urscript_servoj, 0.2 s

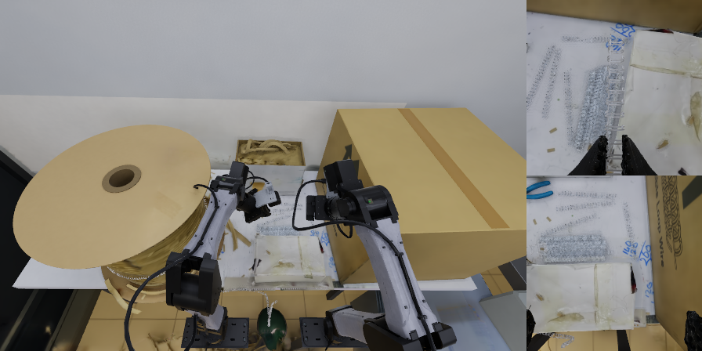R joints 14 77 100 -85 8 14, 274 -144 390, 48 -2 -88, -4 -100 0, 94. L joints -10 94 85 -64 37 62, 326 28 283, 13 -63 -77, -98 -19 0, 12. Camera -72 57 959, 64 -2 -76, 0 -100 2
servoj([0.2530, 1.3516, 1.7472, -1.4841, 0.1465, 0.2437]) # right
rq_move(0) # right
servoj([-0.1800, 1.6345, 1.4848, -1.1108, 0.6404, 1.0855]) # left
rq_move(223) # left

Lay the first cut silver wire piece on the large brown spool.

servoj([0.2621, 1.3445, 1.6387, -1.3523, 0.1154, 0.1580]) # right
rq_move(50) # right
servoj([-0.1126, 1.5125, 1.5482, -1.2054, 0.6565, 0.9584]) # left
rq_move(255) # left
